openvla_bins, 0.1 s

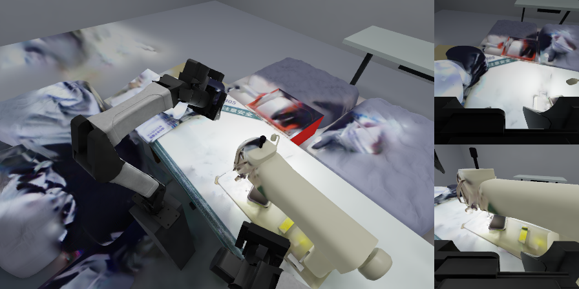R 133 278 606, 39 -40 83, 90 33 -27, 74. L -28 -116 764, 44 -2 90, 80 47 -38, 74. Camera 922, 1 -65 -76

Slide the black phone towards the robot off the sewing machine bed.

128 128 128 128 127 128 255 128 128 128 128 128 128 255
